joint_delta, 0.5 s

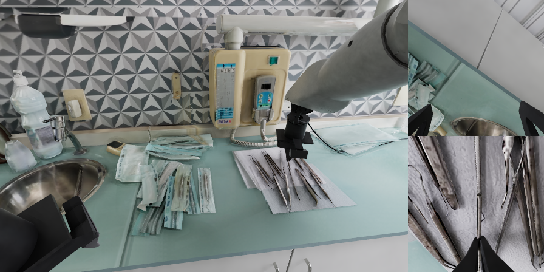R joints 45 -182 2 76 -22 51 16, 724 -219 21, 11 -3 -99, 23 97 -1, 3. L joints -18 92 49 -150 9 14 91, 306 251 125, 36 -5 -93, -62 73 -28, 89. Torso joints -520. Base. Camera 150 59 394, 89 1 -45, 0 -100 -1

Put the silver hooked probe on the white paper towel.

R497500499498501500500497
